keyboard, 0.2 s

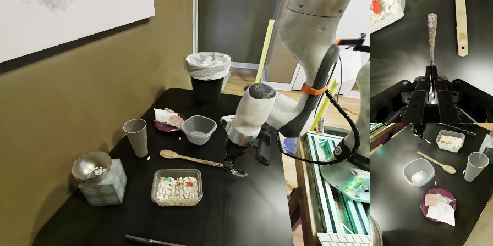R 137 560 448, -17 98 5, 41 2 91, 6. Camera 641, -2 60 80, 100 4 0

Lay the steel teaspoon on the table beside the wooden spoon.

> f14 x6
